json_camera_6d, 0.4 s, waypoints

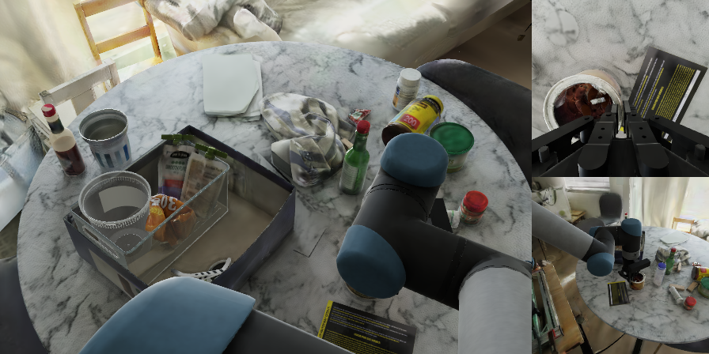R 178 166 809, 0 65 76, 0 76 -65, 5. Camera 806, 0 -65 -76
{"arm": {"position": [0.178, 0.166, 0.809], "rotation": [1.000, 0.001, -0.005, -0.004, 0.758, -0.653], "gripper": 0.005}}

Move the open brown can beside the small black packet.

{"arm": {"position": [0.178, 0.179, 0.824], "rotation": [1.000, 0.002, -0.005, -0.004, 0.757, -0.654], "gripper": 0.000}}
